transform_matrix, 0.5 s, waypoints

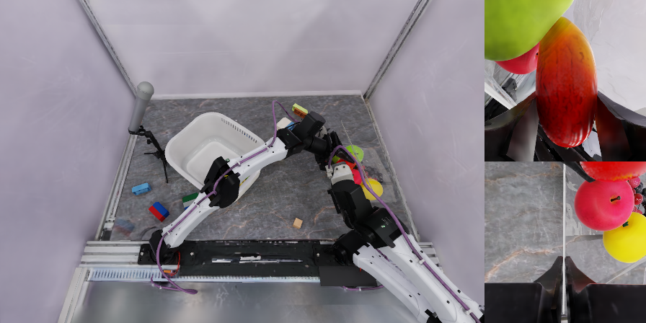R 172 -296 122, 76 -14 -63, 14 -92 38, 2. L 268 -307 166, -15 -90 -41, 16 -43 89, 50. Camera -112 15 853, 50 3 -87, 1 -100 -3
right matrix: 0.634 0.143 0.760 0.172 0.376 -0.916 -0.141 -0.296 0.676 0.375 -0.634 0.122; gripper: 0.002
left matrix: 0.976 0.160 -0.149 0.268 -0.066 -0.435 -0.898 -0.307 -0.208 0.886 -0.414 0.166; gripper: 0.050

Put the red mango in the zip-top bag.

right matrix: 0.631 0.156 0.760 0.173 0.377 -0.918 -0.125 -0.293 0.678 0.365 -0.638 0.122; gripper: 0.000
left matrix: 0.980 0.154 -0.123 0.269 -0.043 -0.441 -0.897 -0.311 -0.192 0.884 -0.425 0.164; gripper: 0.009
